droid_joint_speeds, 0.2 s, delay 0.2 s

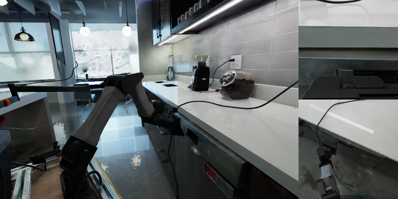R joints 18 136 75 33 40 18, 552 72 -120, 84 -41 -36, -43 -90 2, 0. Camera -37 -446 257, 57 79 -21, 80 -59 -5

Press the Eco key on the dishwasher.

[-0.02, 0.02, 0.05, -0.02, -0.02, -0.01, 1.00]
